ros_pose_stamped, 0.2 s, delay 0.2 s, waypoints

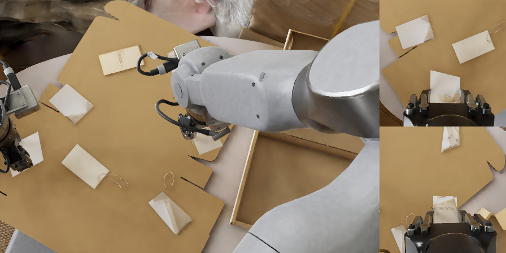R 406 -119 104, 0 0 -100, 69 -72 0, 42. L 251 203 63, -1 -1 -100, -66 -75 1, 55. Camera 147 -187 1118, 25 9 -96, 35 -94 0
right_pose: {position: {x: 0.4058, y: -0.1189, z: 0.1043}, orientation: {x: 0.928, y: 0.371, z: 0.001, w: 0.001}}
right_gripper: {position: 0.0421}
left_pose: {position: {x: 0.2511, y: 0.2027, z: 0.0629}, orientation: {x: 0.937, y: -0.350, z: -0.002, w: 0.007}}
left_gripper: {position: 0.0553}

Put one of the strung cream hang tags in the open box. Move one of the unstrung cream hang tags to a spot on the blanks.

right_pose: {position: {x: 0.3927, y: -0.1594, z: 0.1048}, orientation: {x: 0.931, y: 0.366, z: 0.001, w: -0.001}}
right_gripper: {position: 0.0356}
left_pose: {position: {x: 0.3098, y: 0.1696, z: 0.0678}, orientation: {x: 0.878, y: -0.479, z: 0.007, w: 0.005}}
left_gripper: {position: 0.0493}
